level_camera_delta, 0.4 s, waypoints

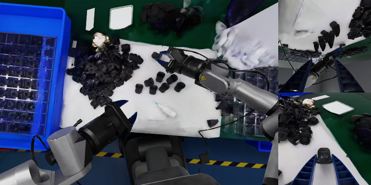R 106 748 218, -67 58 45, 55 -2 84, 36. L -35 582 -38, 48 79 37, -61 0 79, 54. Camera 798, 0 100 4, 100 0 0

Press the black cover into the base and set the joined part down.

R502514500499500500488 L500500500500500500501
